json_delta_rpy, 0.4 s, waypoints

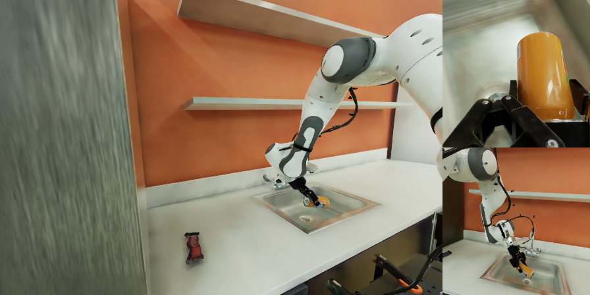R 543 -230 14, -20 -60 -78, -95 30 1, 57. Camera -51 478 407, 92 -37 -14, -38 -92 -4

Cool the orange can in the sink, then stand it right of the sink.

{"arm": {"position": {"x": 4.1, "y": -28.5, "z": -39.8}, "rotation": {"roll": -7.0, "pitch": 1.7, "yaw": -0.6}, "grip": 0.20}}
